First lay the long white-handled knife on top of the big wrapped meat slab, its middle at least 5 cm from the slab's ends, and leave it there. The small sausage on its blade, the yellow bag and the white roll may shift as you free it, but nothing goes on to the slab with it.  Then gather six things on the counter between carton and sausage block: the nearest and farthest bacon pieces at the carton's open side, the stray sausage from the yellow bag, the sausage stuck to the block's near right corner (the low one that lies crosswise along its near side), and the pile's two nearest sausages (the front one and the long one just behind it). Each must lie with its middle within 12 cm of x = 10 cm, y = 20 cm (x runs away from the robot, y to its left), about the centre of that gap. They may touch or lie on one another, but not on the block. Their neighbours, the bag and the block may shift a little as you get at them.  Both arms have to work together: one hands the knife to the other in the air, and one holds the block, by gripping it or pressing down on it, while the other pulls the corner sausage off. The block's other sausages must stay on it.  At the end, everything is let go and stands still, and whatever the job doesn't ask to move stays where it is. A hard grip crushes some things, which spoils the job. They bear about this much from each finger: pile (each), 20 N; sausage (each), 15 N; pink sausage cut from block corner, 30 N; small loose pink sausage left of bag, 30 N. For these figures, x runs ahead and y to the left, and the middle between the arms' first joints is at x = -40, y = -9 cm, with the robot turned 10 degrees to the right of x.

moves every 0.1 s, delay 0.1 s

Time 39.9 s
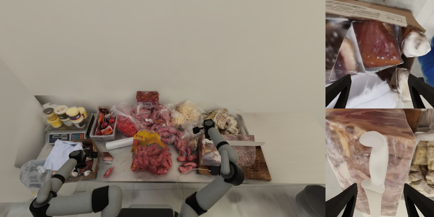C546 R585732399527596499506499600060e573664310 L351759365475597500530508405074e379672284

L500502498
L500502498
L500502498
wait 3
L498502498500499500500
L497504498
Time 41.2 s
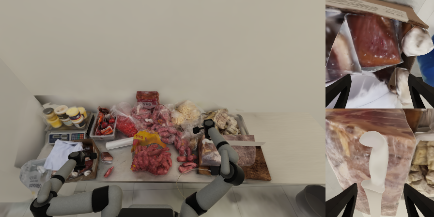C546 R585732399527596499506499600060e573664310 L348761363474597499531507405074e379673284

L497507497
L497507498500498499500
L497507498
L498507498500498499500
L498506499
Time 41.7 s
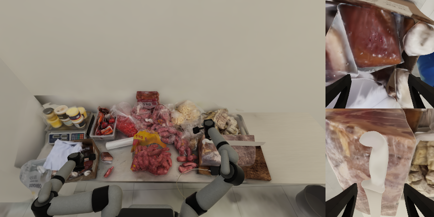C546 R585732399527596499506499600060e573664310 L346764362474597498534507406074e379675285

L499507499
L500508500
L502507501
L502507500
L501507500
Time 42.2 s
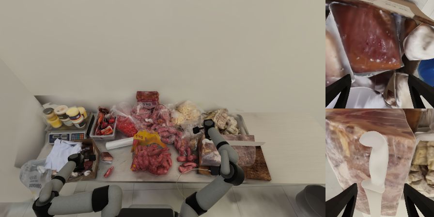C546 R585732399527596499506499600060e573664310 L345767361475597498534507406074e379676285

L502508501
L501507502
L500507504
L501507503
L502507502
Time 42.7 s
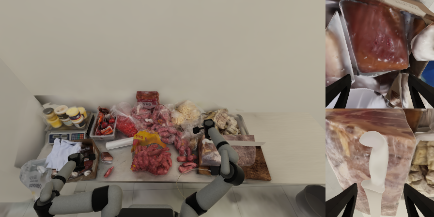C546 R585732399527596499506499600060e573664310 L344767363474597499535509407074e379678286

L501507503
L501507502
L503507500
L504506499
L506507496
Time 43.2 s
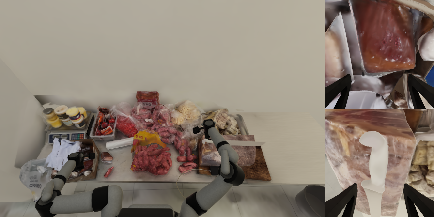C546 R585732399527596499506499600060e573664310 L343767365474597499535509407074e379679287

L508508493
L506508492
L507507493
L505501496
L504500497
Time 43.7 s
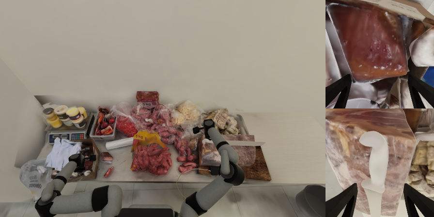C546 R585732399527596499506499600060e573664310 L345770362475597498534507406074e379679286

L502503498
L501505500
L502506500
L502508500
L500509500
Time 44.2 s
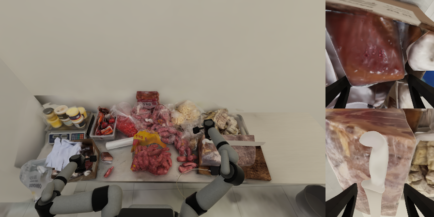C546 R585732399527596499506499600060e573664310 L345771362475597498534507406074e379679286

L500507500
L500506502
L499506504
L500506502
L501506503
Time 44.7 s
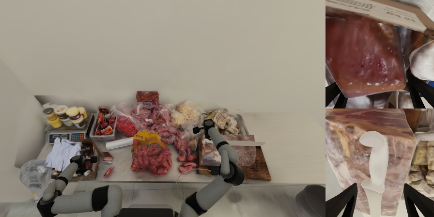C546 R585732399527596499506499600060e573664310 L345775362475597497534506406074e379682287

L501507504
L502506503
L503503501500499500460
L503502501500499500460
L502501502501499500460
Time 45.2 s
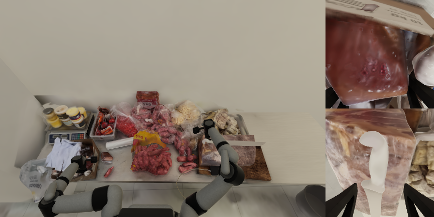C546 R585732399527596499506499600060e573664310 L345776362475597497535506406066e379683288

L502501501501500500460
L501501502501500500460
L501500503
L502502501
L502502501
L502501501
L501501501
L501501502
L501501502
L502502501
L502502501
L500500500
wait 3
L500497501
L500494502
L500486503
